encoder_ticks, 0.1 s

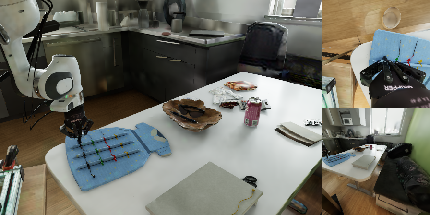R joints 66 25 -8 -141 10 166 128, 266 378 20, 0 -2 -100, 98 18 0, 1. Camera 277 -510 572, 32 84 -44, 93 -36 0
2794,2327,1952,440,2158,3938,3500,1

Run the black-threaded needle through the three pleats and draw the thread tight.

2747,2289,1973,384,2168,3966,3444,0
